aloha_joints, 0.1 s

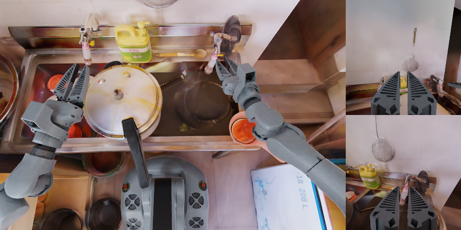R joints 57 -63 -144 -104 109 1 -16, 776 -253 495, 90 23 -38, 24 -97 -1, 29. L joints 63 67 -11 -136 -89 27 29, 645 224 661, 97 -26 1, -26 -96 6, 24. Camera 325 -49 1186, 31 0 -95, -1 -100 0
[1.106, 1.162, -0.197, -2.366, -1.549, 0.467, 0.512, 0.20, 1.001, -1.099, -2.515, -1.815, 1.898, 0.025, -0.274, 0.24]

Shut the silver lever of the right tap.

[1.106, 1.162, -0.197, -2.366, -1.549, 0.467, 0.512, 0.20, 0.981, -1.084, -2.510, -1.800, 1.890, 0.037, -0.266, 0.26]
